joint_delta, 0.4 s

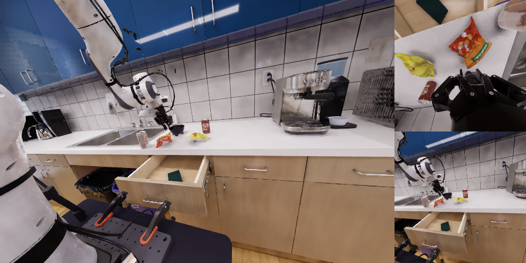R joints 7 17 2 -124 -20 158 35, 629 96 277, 32 -7 -95, 19 98 -1, 45. Camera -11 -343 464, 89 33 -30, 30 -94 -14

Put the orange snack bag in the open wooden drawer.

R519513495522490496532501
